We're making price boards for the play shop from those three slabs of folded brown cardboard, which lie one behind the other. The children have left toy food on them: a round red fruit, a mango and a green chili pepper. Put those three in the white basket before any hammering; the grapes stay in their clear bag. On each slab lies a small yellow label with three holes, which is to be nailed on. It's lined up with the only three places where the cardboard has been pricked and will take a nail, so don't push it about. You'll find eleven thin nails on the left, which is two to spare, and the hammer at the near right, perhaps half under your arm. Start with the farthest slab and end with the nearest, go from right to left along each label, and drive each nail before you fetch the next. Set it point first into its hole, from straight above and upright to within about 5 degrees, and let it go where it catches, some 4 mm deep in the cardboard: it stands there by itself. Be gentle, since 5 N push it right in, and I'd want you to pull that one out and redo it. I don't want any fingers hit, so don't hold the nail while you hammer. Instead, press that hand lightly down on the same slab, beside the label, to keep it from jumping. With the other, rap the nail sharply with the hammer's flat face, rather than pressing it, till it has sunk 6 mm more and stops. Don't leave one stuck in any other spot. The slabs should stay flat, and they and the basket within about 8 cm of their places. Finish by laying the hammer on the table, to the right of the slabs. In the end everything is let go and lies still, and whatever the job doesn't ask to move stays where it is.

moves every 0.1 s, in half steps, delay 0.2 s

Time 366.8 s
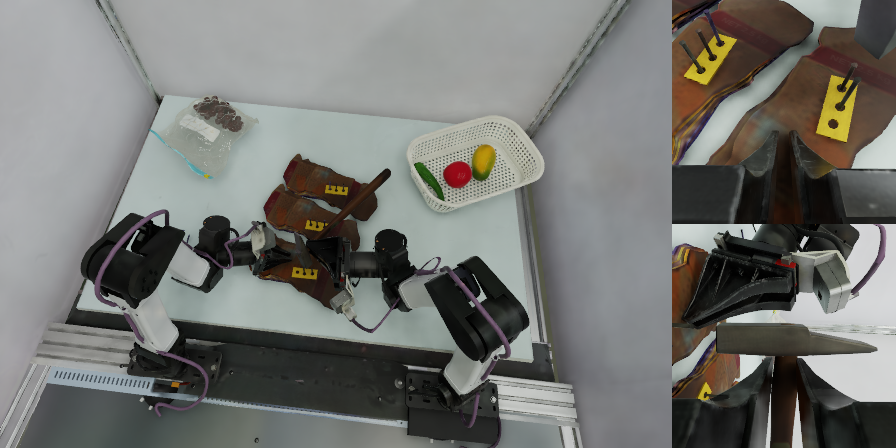C562 R490704340401511506489401505020 L477729348594528518519502402009

R489480495509498505490 L498510502
R489482495507498505490 L498510502
R489482495507498505490 L498510502
R489482495506498503490 L498510502
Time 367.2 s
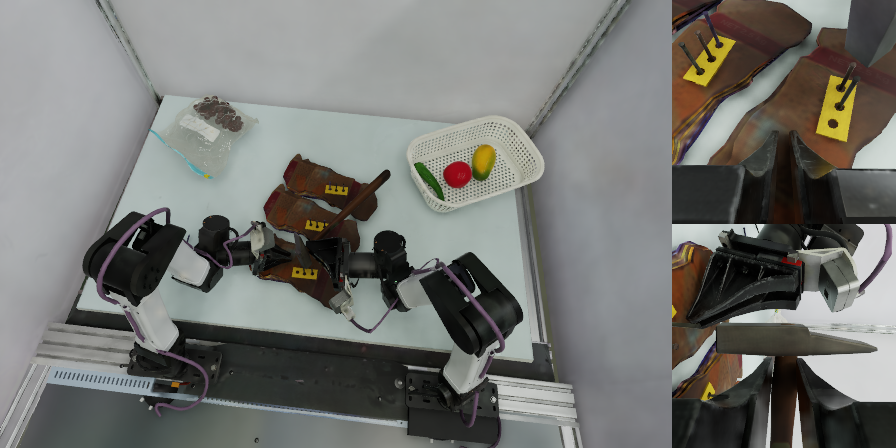C562 R490705340401511507490401504020 L477729348595527518518502402009

R491486495504498504490 L498510502
R496490498 L498510502
R498492502 L498510502
R500494502 L498508500
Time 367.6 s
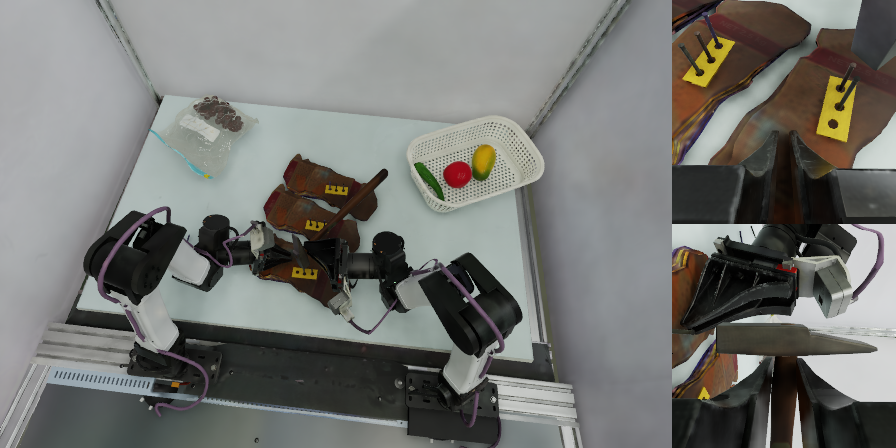C562 R488703339401509506491400502020 L478729348595526517517502401009

R500496502 L498508500
L498508500
L498508500
R500452498519500510490 L498508500
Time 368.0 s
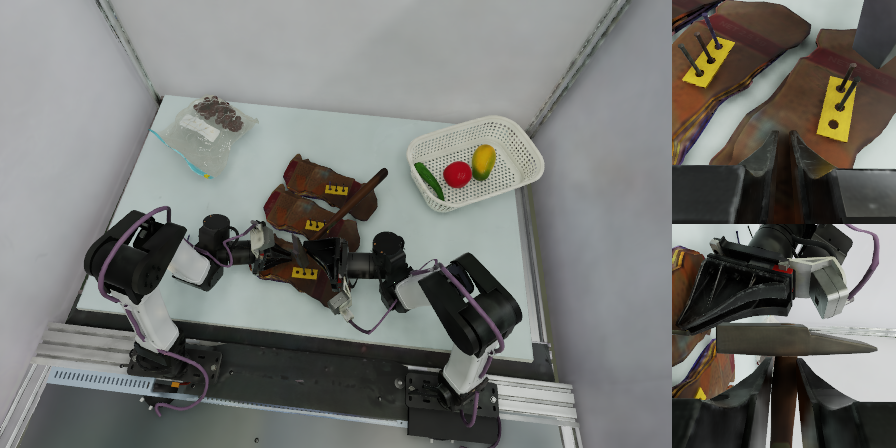C562 R488703340401509506491400502020 L478729349595526517517502401009

R499406494538500522490 L498508500
R505364485547500527490 L496508500
R512332477551500531490 L496508500
R505448487519500512490 L498508500
R496580504485500491490 L498508500
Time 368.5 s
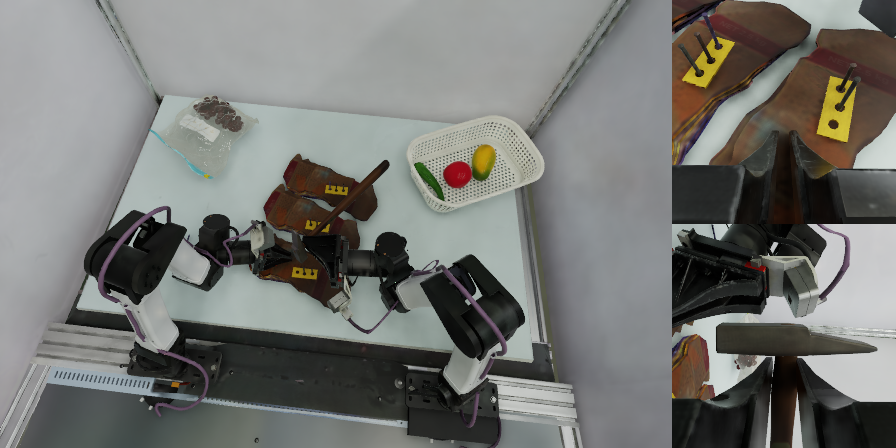C562 R488694340400501507498401490020 L478729349595526517517501401009

R493720509449500469490 L498508500
R498798502425500453490 L498508500
R503636494464500478490 L496508500
R501454494508500503490 L498508500
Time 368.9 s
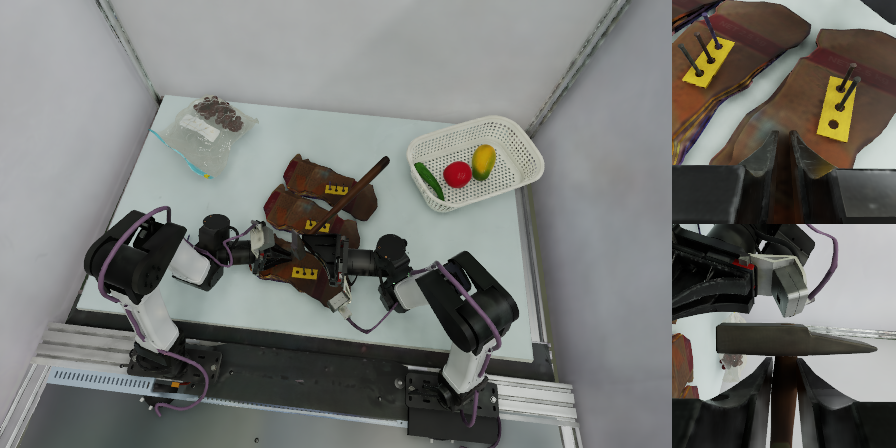C562 R488708340400506506494400498020 L478729349595526517517501401009

R505428489509500505490 L498508500
R505436489511500505490 L498508500
R505478489 L498508500
R505518489493500495490 L496508500
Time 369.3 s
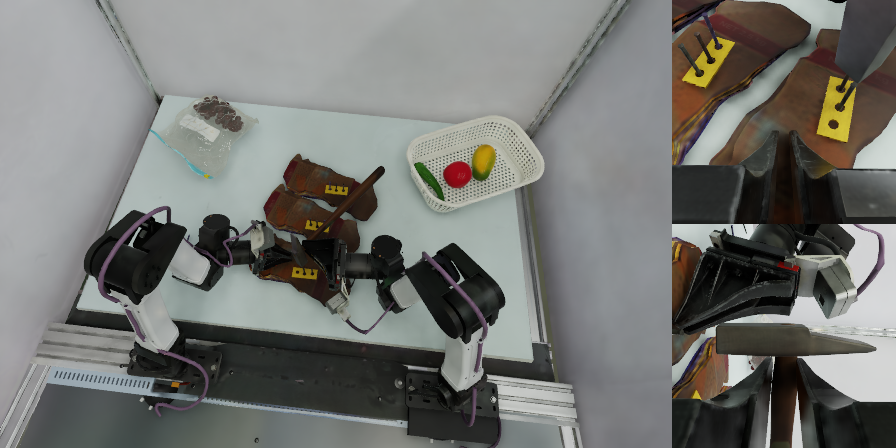C562 R487703341400504507496400494020 L478729349595526517517501401009

R505522491491500495490 L498508500
R503522492491500495490 L498508500
R503520490493500495490 L498508500
R503516492494500497490 L498508500
